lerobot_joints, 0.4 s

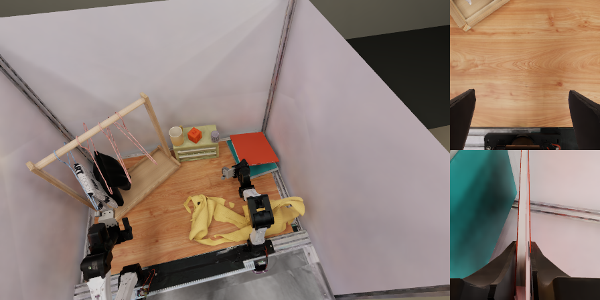R joints -2 98 42 39 -2 -86, 475 -359 139, 96 -1 -29, 29 -7 96, 10. L joints 0 42 71 -70 0 0, 173 303 282, 76 0 -65, 1 -100 0, 87. Camera -198 -96 1334, 54 -12 -83, -22 -98 0
{"right_j1.pos": -2.1, "right_j2.pos": 97.5, "right_j3.pos": 41.8, "right_j4.pos": 39.1, "right_j5.pos": -2.1, "right_j6.pos": -85.9, "right_grip.pos": 12, "left_j1.pos": 0.0, "left_j2.pos": 42.1, "left_j3.pos": 71.4, "left_j4.pos": -69.7, "left_j5.pos": 0.0, "left_j6.pos": -0.5, "left_grip.pos": 100}

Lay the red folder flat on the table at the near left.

{"right_j1.pos": -2.0, "right_j2.pos": 88.8, "right_j3.pos": 41.1, "right_j4.pos": 44.7, "right_j5.pos": -2.2, "right_j6.pos": -89.5, "right_grip.pos": 0, "left_j1.pos": 0.0, "left_j2.pos": 42.1, "left_j3.pos": 71.4, "left_j4.pos": -69.7, "left_j5.pos": 0.0, "left_j6.pos": -0.5, "left_grip.pos": 99}
